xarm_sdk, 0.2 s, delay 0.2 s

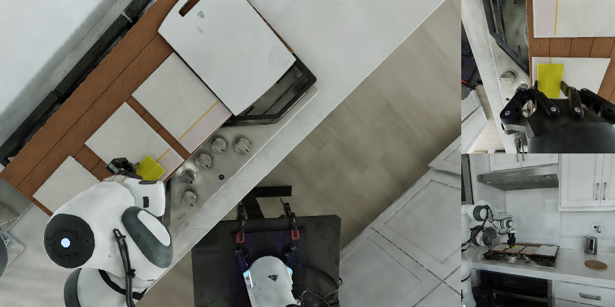R 471 355 99, 0 0 -100, 75 66 0, 58. Camera 620 157 759, -16 -4 -99, -5 -100 4
arm.set_servo_cartesian([471.3, 355.1, 98.8, -179.9, 0.1, 131.4])
arm.set_gripper_position(570)

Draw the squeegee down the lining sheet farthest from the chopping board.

arm.set_servo_cartesian([463.9, 425.4, 103.2, -179.7, 0.2, 130.8])
arm.set_gripper_position(468)
